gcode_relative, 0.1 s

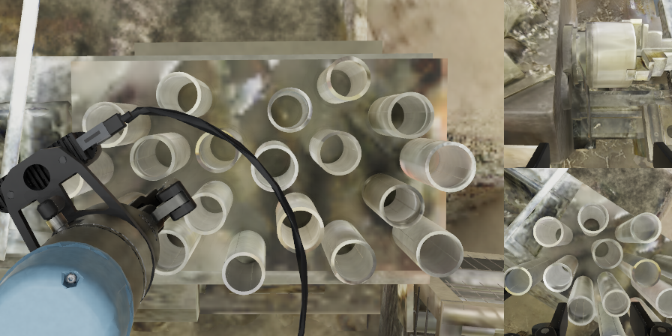R 607 -663 308, 8 5 -100, 54 -84 0, 58. L 375 343 441, 48 -1 -88, -1 -100 0, 88. Camera 699 -793 1008, -7 2 -100, -1 -100 -2

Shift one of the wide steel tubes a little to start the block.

T1 G91 G1 X11.7 Y-15.6 Z-9.9 A-0.8 B0.9 C1.5 S57.6
